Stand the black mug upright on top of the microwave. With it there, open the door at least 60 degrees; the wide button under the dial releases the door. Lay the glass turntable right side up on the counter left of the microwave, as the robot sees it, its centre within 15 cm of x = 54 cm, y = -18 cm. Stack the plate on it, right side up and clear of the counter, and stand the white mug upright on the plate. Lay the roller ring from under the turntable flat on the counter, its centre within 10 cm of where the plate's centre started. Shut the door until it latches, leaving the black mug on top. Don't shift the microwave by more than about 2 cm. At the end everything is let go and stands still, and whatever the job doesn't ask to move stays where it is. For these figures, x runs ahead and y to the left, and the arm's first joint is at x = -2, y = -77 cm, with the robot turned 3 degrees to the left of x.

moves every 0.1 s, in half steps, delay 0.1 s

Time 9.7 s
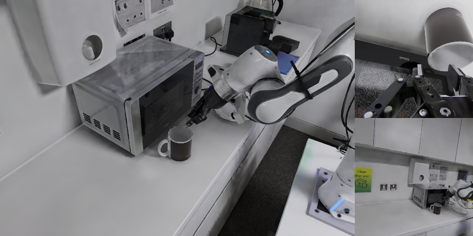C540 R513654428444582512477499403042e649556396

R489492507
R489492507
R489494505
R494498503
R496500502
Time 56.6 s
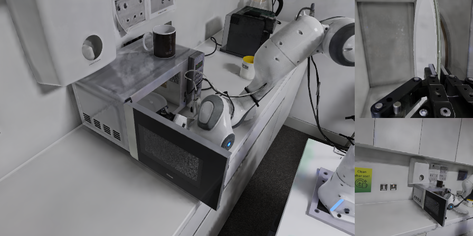C540 R478667450426523564516597483009e612573420

R573444453506498501491
R581450450
R585452450
R588450448504498502490
R588446448
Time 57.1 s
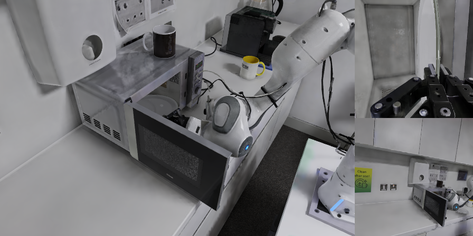C540 R491664441427525563519597483010e621565411

R589444451
R589440451502500502490
R589436453498500500490
R587428454498498498490
R587420458496498496490
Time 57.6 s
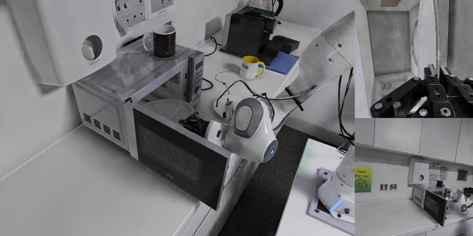C540 R507661432428529563522596480010e635559398

R588416463496498496490
R586408468499498494490
R583404470499498492490
R583402470499498492490
R581402470499498492490
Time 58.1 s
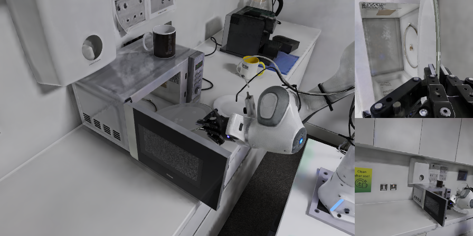C540 R523655425432541561529591472010e655557383

R580380468499498494490
R578358466499500494490
R555330469502500498490
R535356475506498503490
R522348480510498503490
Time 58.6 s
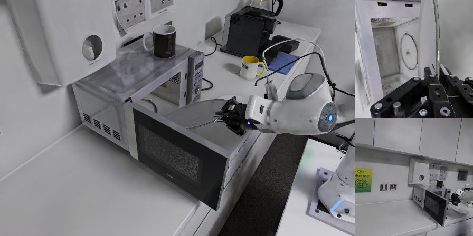C540 R536637420438550560534586463010e680563373

R511348487510502503490
R503334490508506501490
R491318487508506501490
R485352488510502501490
R481350484510502501490
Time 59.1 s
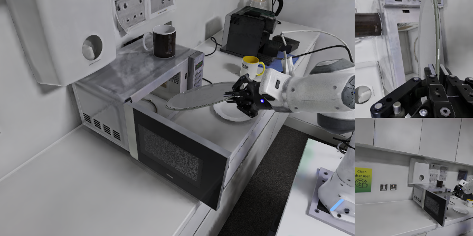C540 R540618418440549564531587462010e693568376

R469354469510502501490
R457344451510502501490
R456372455510498501490
R444402440510496501490
R434430433510494499490
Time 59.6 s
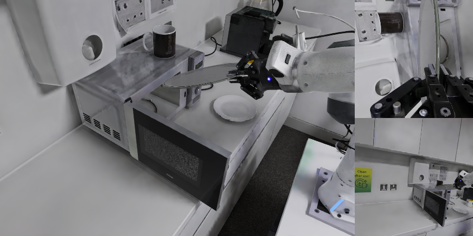C540 R538598413441546567528589463010e694568377

R425442424510492499490
R418452417510492503490
R414460417508492505490
R411464421509492507490
R411466423511492507490
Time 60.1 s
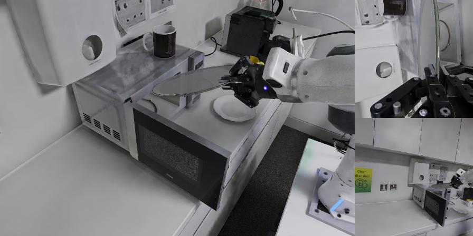C540 R530596398438544565529590467010e688565376

R409464425513492509490
R409462425513492511490
R409462425511492511490
R407462422511490511490
R407460422511490511490
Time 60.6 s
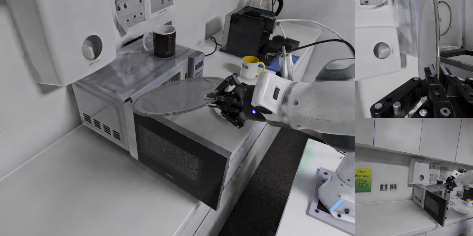C540 R520599383434541563529591471010e677562374

R407460422511490511490
R407460422511492511490
R407460422509492513490
R407460420509492513490
R405460420507490513490
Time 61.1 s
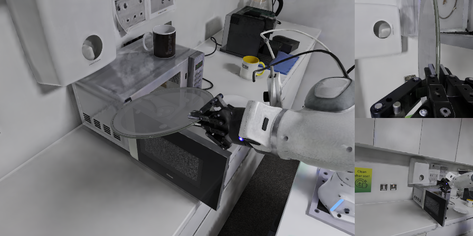C540 R510601368429535561527594477010e665560374

R405460422507490513490
R405462422505490513490
R405468424503492514490
R405470426501492514490
R406486432499492512490
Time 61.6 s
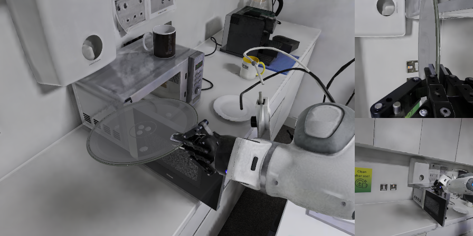C540 R501604352424528559524596486010e646559380

R406502436497492510490
R409516441495494510490
R421536448495496510490
R430546457497498508490
R437550464501500510490
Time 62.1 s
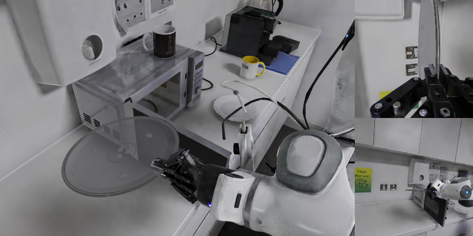C540 R491614340420526554523596487010e621564390

R448552475501500510490
R456554482503500510490
R461554488503502510490
R466554495503502512490
R470558497505502513490
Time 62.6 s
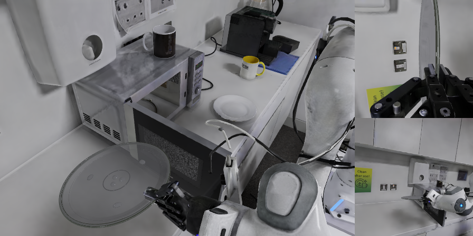C540 R488629336420527553524596486010e610571390

R472560497505502513490
R476562498505502513490
R478564496505500513490
R478564496507500513490
R478564496507500513490
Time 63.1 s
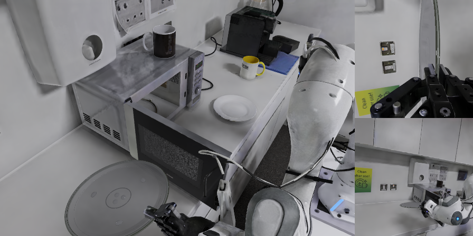C540 R487647335420528553524596485010e602577388

R478566496507500513490
R479566494507500513490
R480568494507500515490
R481566492507500515490
R479560492507500513490
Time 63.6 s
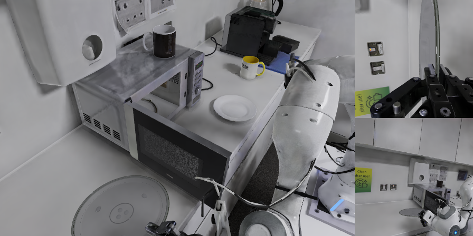C540 R487665335420527553523596485010e596584386

R477540492507500513490
R475528491507500513490
R473518491507500513490
R475522491505500511490
R477526492505500509490
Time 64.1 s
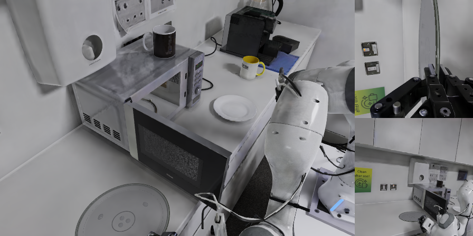C540 R487675335419525554521597486010e592589383

R477526492505500509490
R479524494505500507490
R479524494503500506490
R479526494503500506490
R479526494503500506491
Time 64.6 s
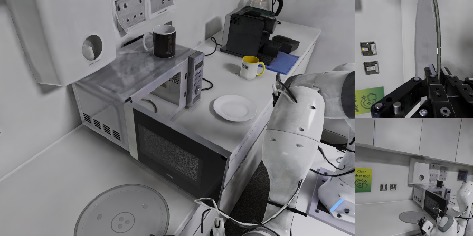C540 R487678334419524554520597487009e591591382

R479528494504500504491
R480522494506500505491
R480516494506500505491
R480510494505500507491
R480508496505500507492
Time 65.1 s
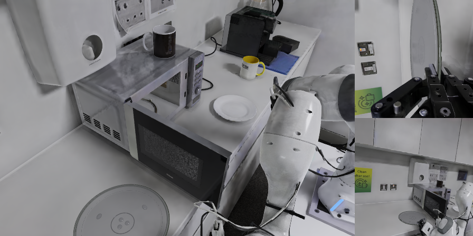C540 R487681334419524554520597487008e590593381

R480506496505500507492
R482506496504500504492
R486502495
R492498495
R498496498
